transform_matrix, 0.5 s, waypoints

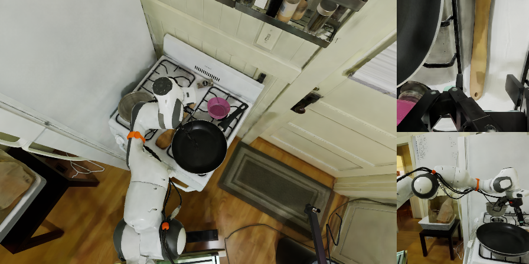R 816 -146 85, 18 -19 -97, 68 73 -2, 57. Camera 412 -168 976, 29 -3 -96, -10 -100 0
matrix: -0.710 0.682 0.178 0.816 0.656 0.731 -0.186 -0.146 -0.257 -0.015 -0.966 0.085; gripper: 0.057

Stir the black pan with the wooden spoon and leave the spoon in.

matrix: -0.722 0.667 0.184 0.817 0.646 0.745 -0.168 -0.142 -0.249 -0.003 -0.968 0.084; gripper: 0.056
